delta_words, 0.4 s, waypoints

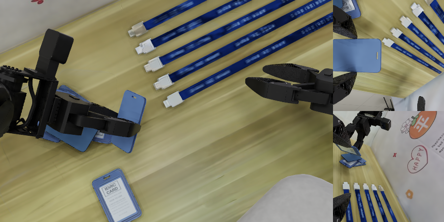R 154 830 243, -87 37 33, 49 74 45, 88. L -74 902 168, 72 70 1, 63 -65 -43, 68. Camera 1020, 0 98 21, 100 0 0

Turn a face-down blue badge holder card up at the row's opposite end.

R left 33 down 26 near 37 tipnear 13 tipleft 14 close 1 L right 38 up 13 near 3 tipnear 6 ccw 14 tipright 21 close 12
